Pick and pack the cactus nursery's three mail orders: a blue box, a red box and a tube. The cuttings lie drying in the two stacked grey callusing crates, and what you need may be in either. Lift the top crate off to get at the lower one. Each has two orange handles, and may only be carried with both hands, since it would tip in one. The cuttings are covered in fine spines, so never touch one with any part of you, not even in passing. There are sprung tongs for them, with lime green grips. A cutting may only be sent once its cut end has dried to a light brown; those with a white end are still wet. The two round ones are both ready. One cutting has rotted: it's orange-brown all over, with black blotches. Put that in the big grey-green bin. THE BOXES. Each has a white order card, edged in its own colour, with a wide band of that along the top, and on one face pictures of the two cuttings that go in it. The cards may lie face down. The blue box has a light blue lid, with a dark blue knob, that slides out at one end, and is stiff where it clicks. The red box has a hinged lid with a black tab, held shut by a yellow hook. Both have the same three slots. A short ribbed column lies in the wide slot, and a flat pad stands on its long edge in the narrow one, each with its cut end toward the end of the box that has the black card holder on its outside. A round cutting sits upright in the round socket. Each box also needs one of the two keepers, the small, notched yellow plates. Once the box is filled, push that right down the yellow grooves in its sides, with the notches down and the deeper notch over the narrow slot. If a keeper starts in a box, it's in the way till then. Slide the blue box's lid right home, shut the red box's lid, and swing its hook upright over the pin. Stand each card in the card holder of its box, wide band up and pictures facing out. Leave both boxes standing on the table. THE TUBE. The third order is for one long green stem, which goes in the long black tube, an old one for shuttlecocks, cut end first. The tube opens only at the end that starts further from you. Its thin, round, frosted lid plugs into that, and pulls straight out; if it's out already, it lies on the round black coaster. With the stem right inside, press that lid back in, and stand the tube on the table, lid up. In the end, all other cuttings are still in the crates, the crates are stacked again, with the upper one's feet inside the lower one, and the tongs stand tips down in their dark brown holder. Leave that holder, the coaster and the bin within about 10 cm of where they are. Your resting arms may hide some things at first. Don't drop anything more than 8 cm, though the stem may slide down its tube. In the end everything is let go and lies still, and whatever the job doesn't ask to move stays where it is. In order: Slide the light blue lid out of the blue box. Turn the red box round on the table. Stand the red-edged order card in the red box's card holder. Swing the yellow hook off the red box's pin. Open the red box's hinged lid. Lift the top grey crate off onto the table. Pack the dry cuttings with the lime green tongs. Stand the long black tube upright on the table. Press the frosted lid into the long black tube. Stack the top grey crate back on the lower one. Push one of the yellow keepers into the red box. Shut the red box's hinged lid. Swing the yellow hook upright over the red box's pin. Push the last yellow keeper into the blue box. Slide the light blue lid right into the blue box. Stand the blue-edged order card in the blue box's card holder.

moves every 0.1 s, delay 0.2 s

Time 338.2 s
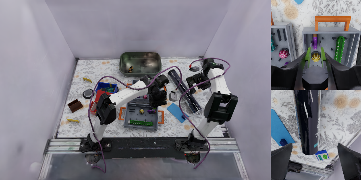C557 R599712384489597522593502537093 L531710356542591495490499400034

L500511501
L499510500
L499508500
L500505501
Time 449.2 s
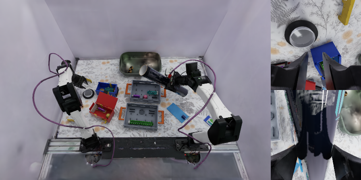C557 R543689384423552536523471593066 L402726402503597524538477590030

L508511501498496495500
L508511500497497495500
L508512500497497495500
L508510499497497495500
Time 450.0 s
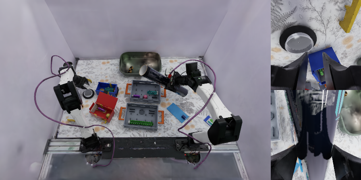C557 R543689384423552536523471593066 L402730404504597524535476591030

L507502496497498496500
L506501496498499497500
L505501496498499498500
L504501496
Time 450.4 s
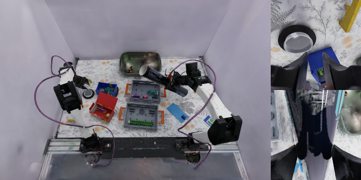C557 R543689384423552536523471593066 L403731405506597524534476591030

L503500496
L501500497
L500499498
hold
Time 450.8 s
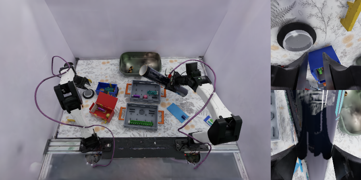C557 R543689384423552536523471593066 L404731404507597522533477592030

hold
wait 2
L501507501
L502513502
L503516503
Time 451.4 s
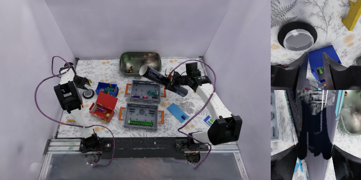C557 R543689384423552536523471593066 L404731403507597521532477592030

L501514506
L498513508
L497512508
L496513507
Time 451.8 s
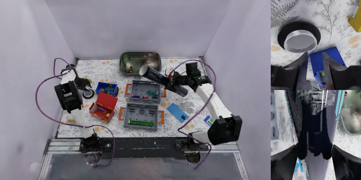C557 R543689384423552536523471593066 L406735402508598520533478592030

L496511507
L497511506
L497512506
L497510506
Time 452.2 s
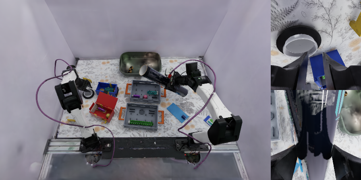C557 R543689384423552536523471593066 L406738403508598521533478592030

L497509506
L497506506
L497504505
L497504505
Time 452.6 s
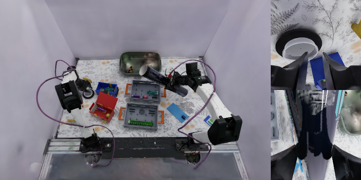C557 R543689384423552536523471593066 L406739403508597521533478592030

L498504504
L498503504
L498502503
L498501501
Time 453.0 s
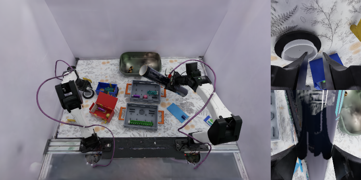C557 R543689384423552536523471593066 L405740403507597522533477592030

hold
hold
hold
hold
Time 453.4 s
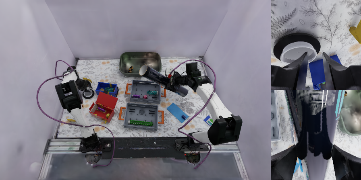C557 R543689384423552536523471593066 L405740404507597522533477592030

R498500498505498500490 L500499500500500500470
R496499495511495501490 L499499500500500500470
R495499493516493501490 L500488500499500500480
R493496490520491501490 L500476499499500500493
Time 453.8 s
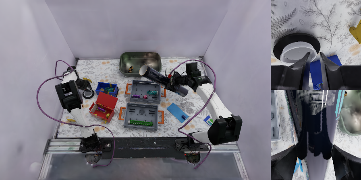C557 R543690384423552536523470593066 L405740404507597523533476591007

R492490492523490501490 L500461499500500500493
R491489494523490501490 L499448502501500500494
R492491496520491501490 L499447502
R494492499515493501490 L499442501505500502494
